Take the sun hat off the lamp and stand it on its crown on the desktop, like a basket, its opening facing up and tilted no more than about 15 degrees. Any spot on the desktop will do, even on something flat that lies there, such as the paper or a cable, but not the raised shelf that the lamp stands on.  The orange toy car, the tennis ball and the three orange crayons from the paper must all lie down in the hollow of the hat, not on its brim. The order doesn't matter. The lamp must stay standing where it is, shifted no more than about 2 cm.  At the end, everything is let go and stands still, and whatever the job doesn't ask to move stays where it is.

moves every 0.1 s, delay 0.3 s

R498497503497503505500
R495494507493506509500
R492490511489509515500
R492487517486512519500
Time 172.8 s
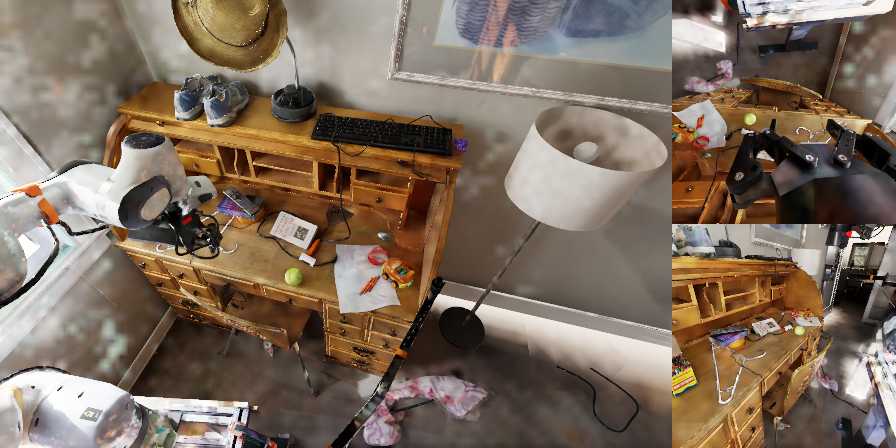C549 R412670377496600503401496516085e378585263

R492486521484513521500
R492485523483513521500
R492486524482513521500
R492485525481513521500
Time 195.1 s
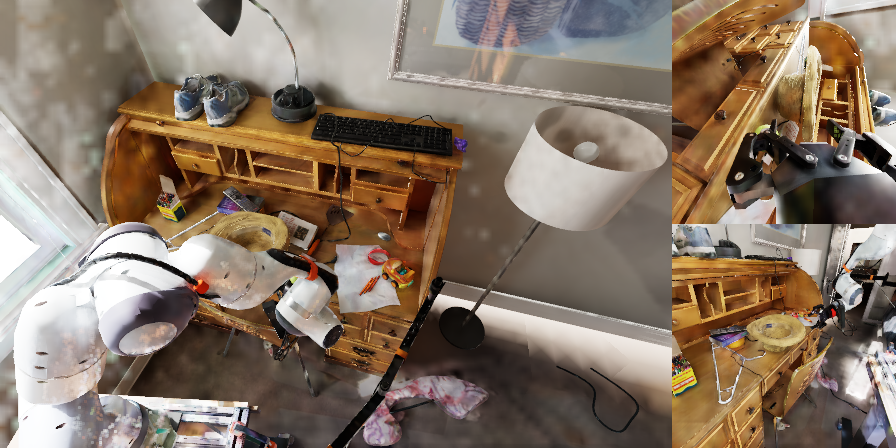C549 R457727394445544571470410532084e426606314

R544490500482497487500
R543492500482497488500
R545496500482497487500
R548499500482498487500
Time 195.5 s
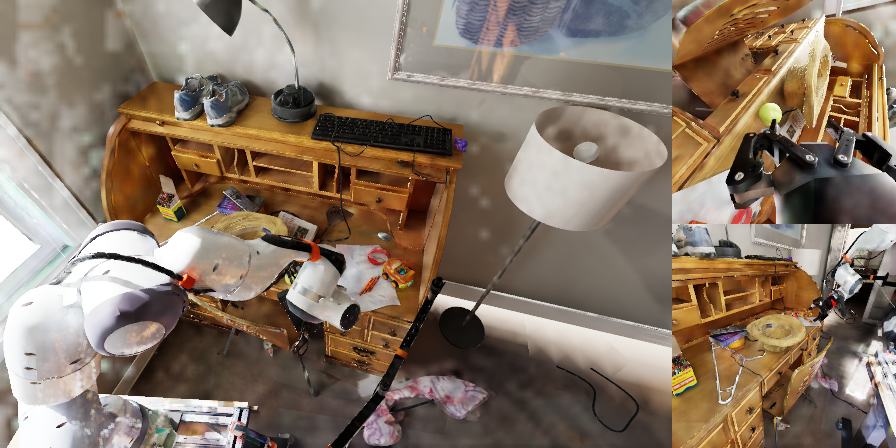C549 R468723394449557564460418541084e424604314

R547502500482498487500
R549508501482498487500
R551513502482498487500
R551517503483499488500
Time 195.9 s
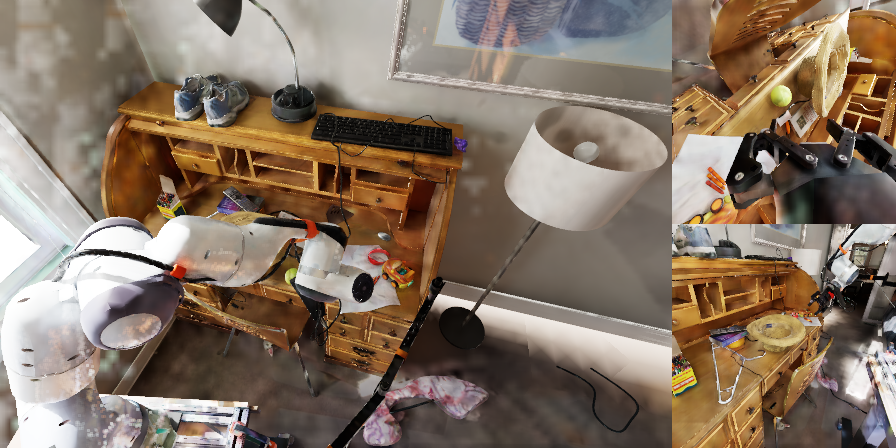C549 R481720395457572554448431551084e422604316

R553520504482499487500
R554523504482499487500
R554523504482498487500
R555525505483499487500
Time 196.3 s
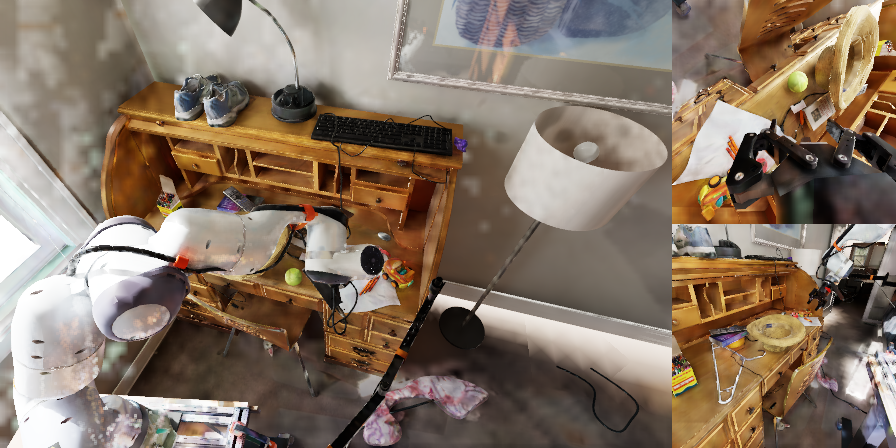C549 R494720397467584543439446559084e423608320

R556527505483499486500
R557529505483499486500
R544525504486499489500
R543525504486499489500
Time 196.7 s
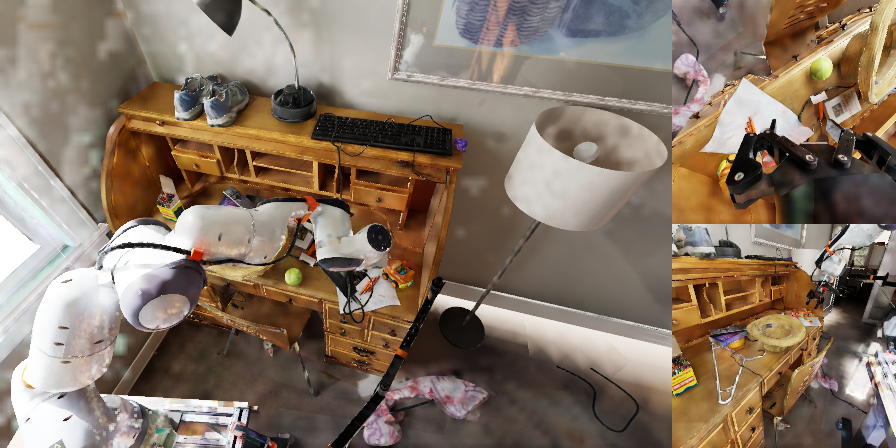C549 R508724399477593530432463564084e426615326

R543524503486500489500
R544523502486500489500
R540522502487500490500
R532520501489500492500
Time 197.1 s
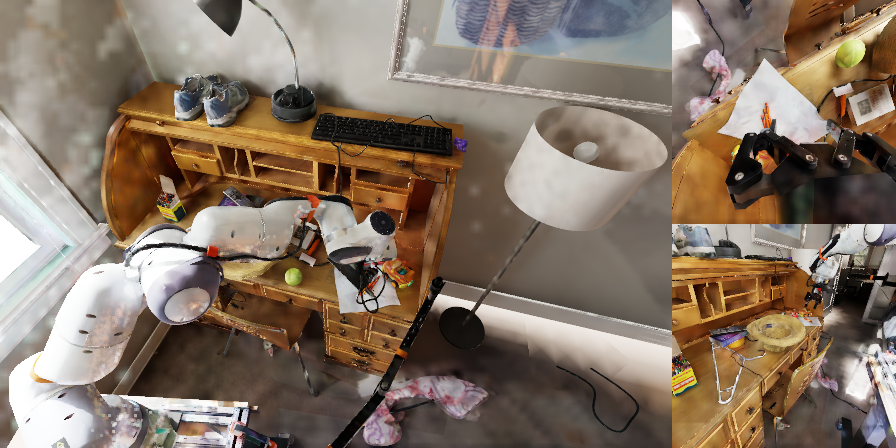C549 R519729401487597520428477566084e430624332

R527518499490500494500
R523515498491500495500
R520512496492501496500
R517511495492501497500
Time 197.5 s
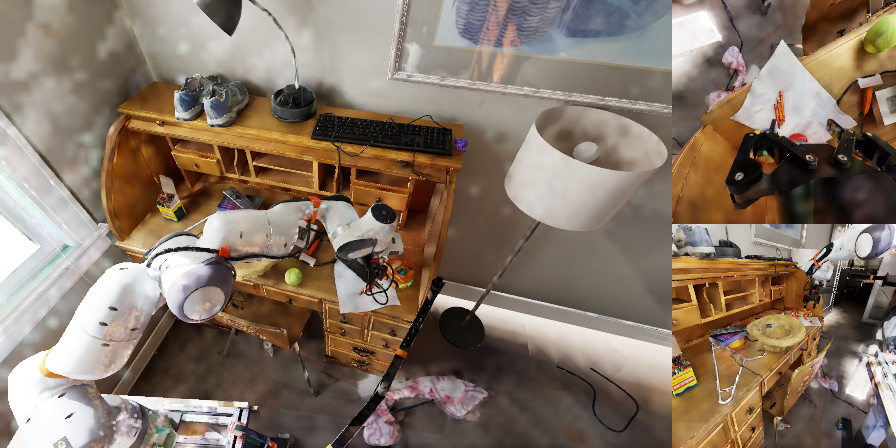C549 R527733403495599513426488566084e432633335

R515511494492501497500
R514510494492501497500
R513511493492501497500
R512510493492501498500
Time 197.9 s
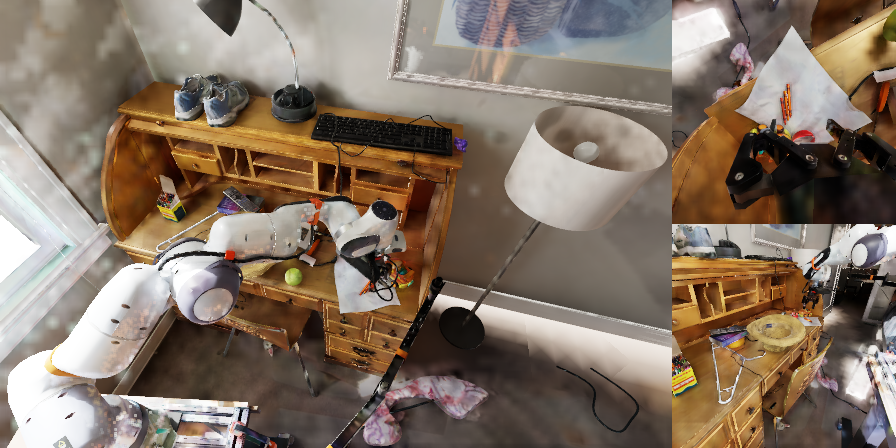C549 R532735404499600510426493566084e434638337

R509509492493501499500
R506508492494501499500
R505507491495501500500
R504506490495501500500
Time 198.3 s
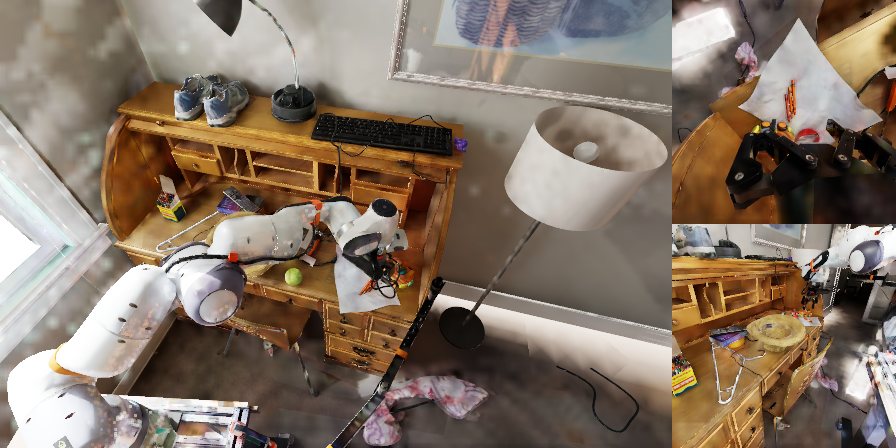C549 R534736405502600507425497566084e435642337

R503505490495501500500
R503506490495501500500
R503505492496501500500
R502504495
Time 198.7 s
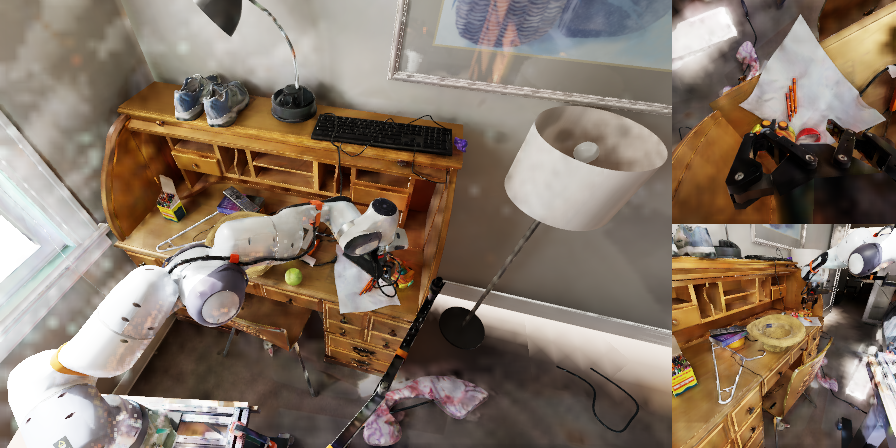C549 R535737404502600506425498566084e435644337

R502502497
hold
hold
hold
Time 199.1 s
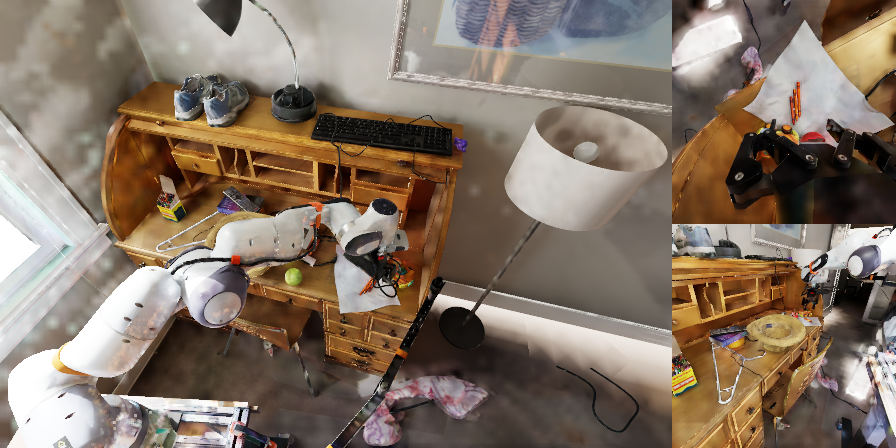C549 R535738402502600502426500567084e436645337

hold
hold
hold
hold
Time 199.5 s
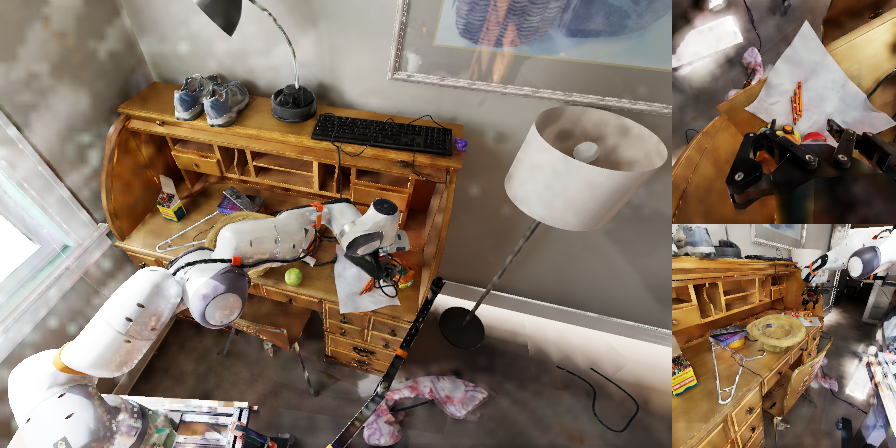C549 R536738402502600502426500567084e436646337

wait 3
R497510500500498501471
R495520499499495501471
R494533499499493502473
R495543499499491501483
R498543501500493500492
R503539503501495499500
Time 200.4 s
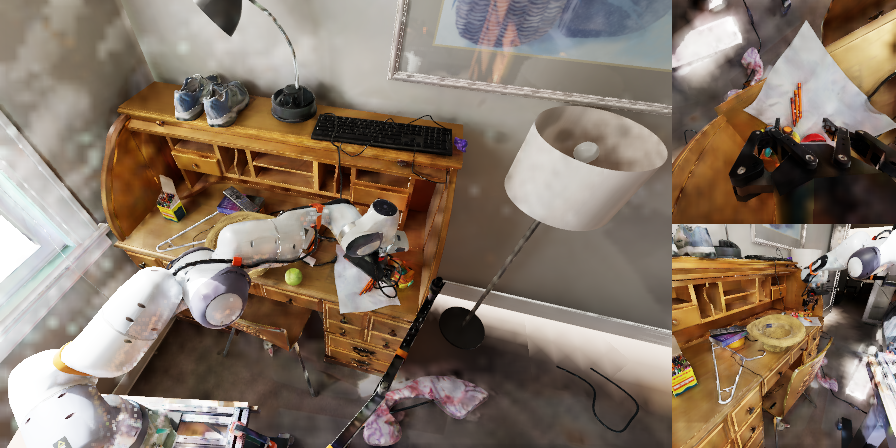C549 R534743402500600501424500565059e436648338

R507530505502496498500
R509523506503497498500
R509515506503497497500
R509510506503497497500
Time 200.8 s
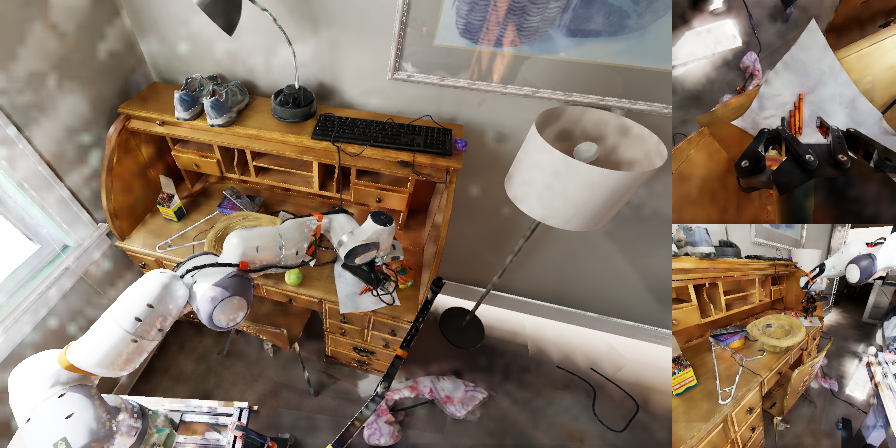C549 R532753401498600498422500563055e437652338

R508506506503497498500
R507503506503498498500
R507503506503498498500
R507503505503498498500
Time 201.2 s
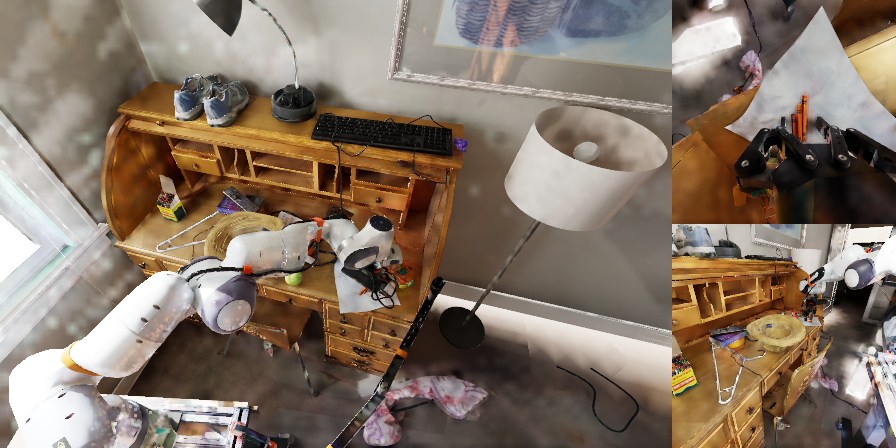C549 R532757401499600498422500562055e437655338

R506503505503498498460
R506503504503498499460
R504502503502499499460
R501503502502499500460
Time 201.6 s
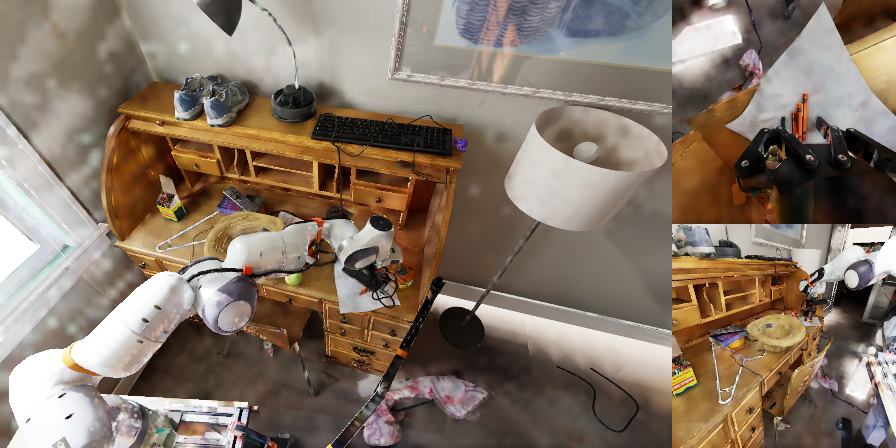C549 R533757401500600499421500562053e438656338

R499504502501500500466
R497505502501500501475
R496505502500500501480
R496505502500500501481
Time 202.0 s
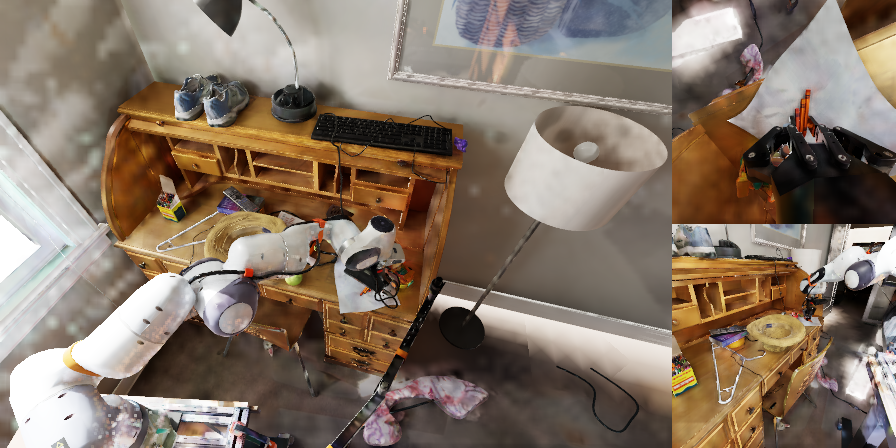C549 R535756402501600501420500560020e438656338

R496505502500500501481
R496505502
R496505501
R496505501
R496505501
R492498496
R487492490
R484476486
R481461482
R481454481
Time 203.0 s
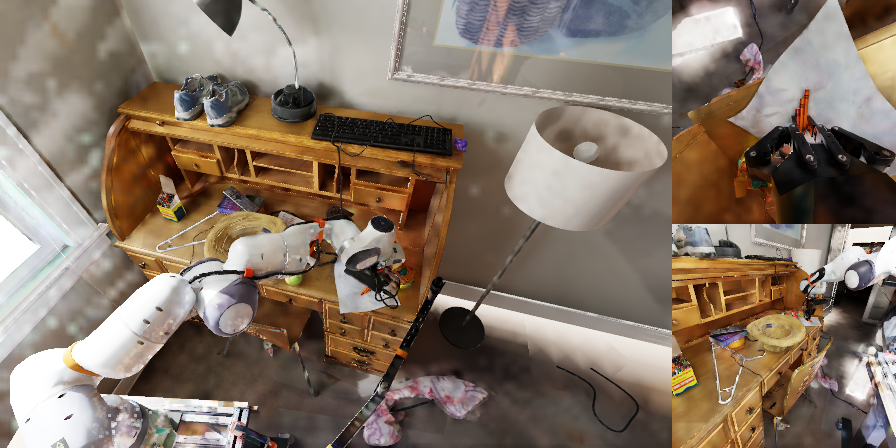C549 R535756402501600501420500560020e438655338

R482450481
R485460482
R487472483
R489482485
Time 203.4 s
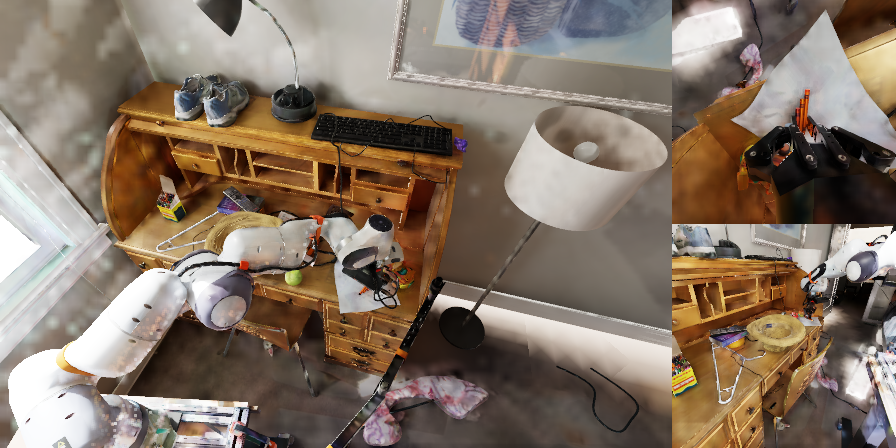C549 R533749400501600502420499560020e436648338

R492487487
R494488488
R494489490
R494493491
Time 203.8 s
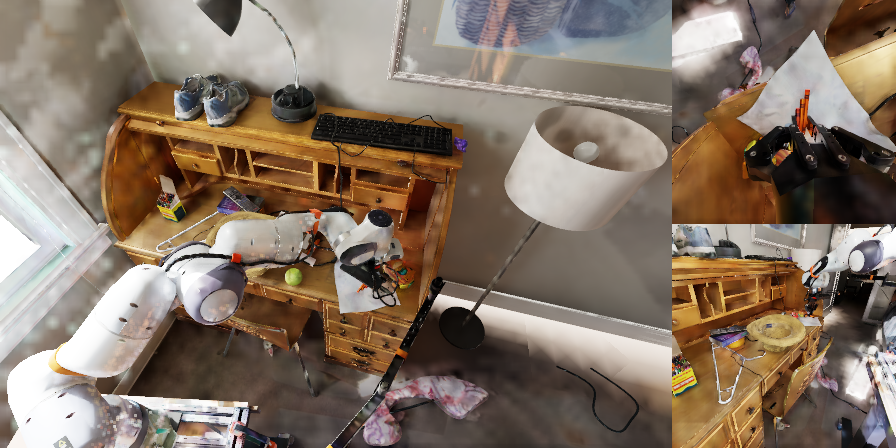C549 R531745399500600502420499560020e434641338

R495499493
R497503495
R499505498
R501504500
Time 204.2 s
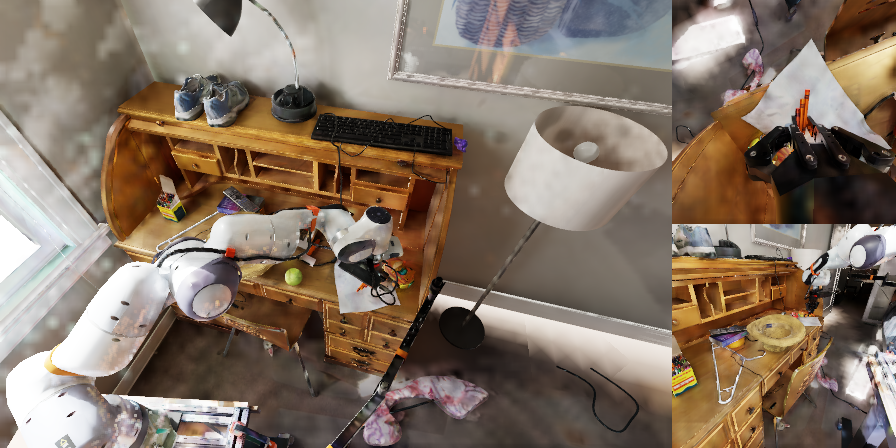C549 R530741397501600501420500560020e432638338

R502502502
R502501503
R502501503
R502501503
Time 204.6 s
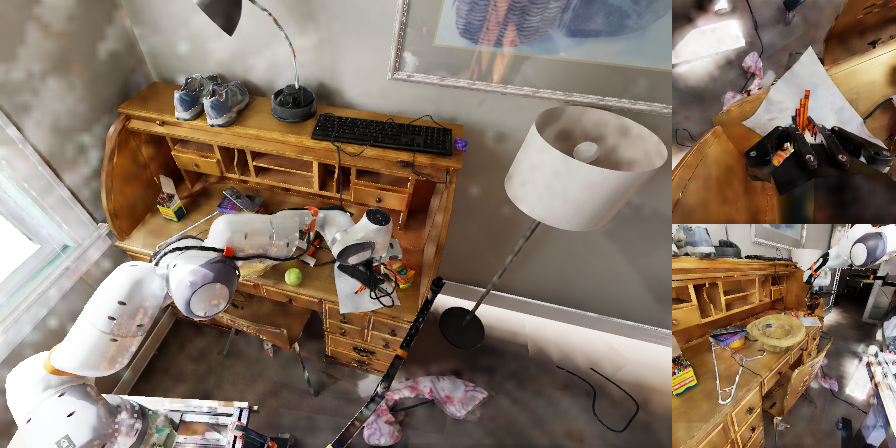C549 R529742395500600501420499560020e432637338

R502501502
R502501502
R502501501
R502501501
R502501501
R502501501
R502501501
R502501500
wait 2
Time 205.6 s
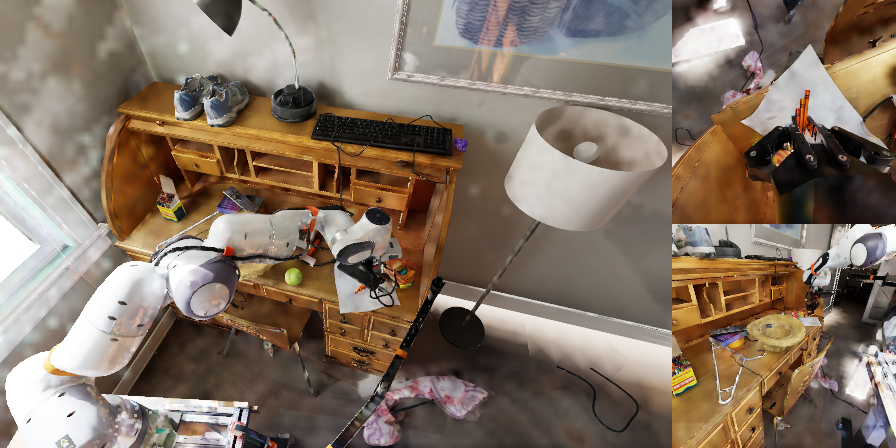C549 R529742396500600501420500560020e432637338

hold
hold
hold
hold
